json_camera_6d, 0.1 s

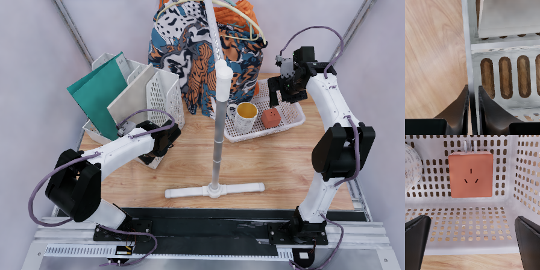R 308 -129 874, -11 5 99, 97 -21 12, 76. L -231 78 850, -63 8 78, 50 -72 48, 4. Camera 858, -1 -51 -86
{"right": {"position": [0.308, -0.129, 0.874], "rotation": [-0.218, -0.976, 0.028, 0.970, -0.213, 0.120], "gripper": 0.076}, "left": {"position": [-0.231, 0.078, 0.850], "rotation": [-0.596, -0.688, -0.414, 0.502, -0.722, 0.477], "gripper": 0.004}}

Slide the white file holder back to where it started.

{"right": {"position": [0.308, -0.128, 0.874], "rotation": [-0.218, -0.976, 0.028, 0.970, -0.213, 0.120], "gripper": 0.076}, "left": {"position": [-0.244, 0.072, 0.841], "rotation": [-0.465, -0.821, -0.331, 0.727, -0.567, 0.386], "gripper": 0.000}}
